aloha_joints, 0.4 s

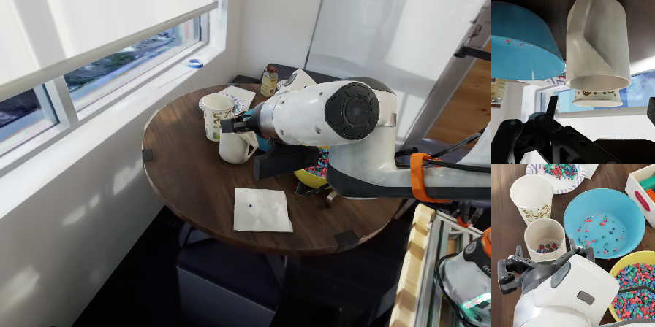R joints -73 -46 90 -141 -18 174 80, 601 119 129, 70 -42 -58, 51 86 0, 88. Camera 317 584 471, 38 -66 -65, -81 -57 12
[-1.279, -0.805, 1.576, -2.453, -0.318, 3.045, 1.405, 1.00]

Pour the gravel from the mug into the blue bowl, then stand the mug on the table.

[-1.293, -0.839, 1.583, -2.433, -0.306, 3.033, 1.418, 1.00]
